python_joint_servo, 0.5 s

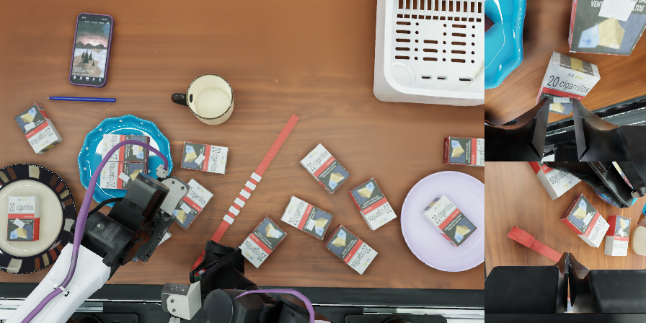R joints 72 92 42 12 9 -35, 172 60 71, 39 68 -62, 86 -1 52, 0. L joints -30 89 49 -49 0 2, 185 198 38, 2 -1 -100, -54 -84 0, 30. Camera 278 -22 844, 8 2 -100, 0 -100 -2
right.servo_j([1.249, 1.606, 0.730, 0.203, 0.153, -0.606])
right.gripper.move(0.000)
left.servo_j([-0.527, 1.559, 0.863, -0.847, -0.005, 0.040])
left.gripper.move(0.030)

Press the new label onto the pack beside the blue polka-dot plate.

right.servo_j([1.249, 1.606, 0.730, 0.198, 0.153, -0.606])
right.gripper.move(0.001)
left.servo_j([-0.524, 1.517, 0.865, -0.847, -0.003, 0.042])
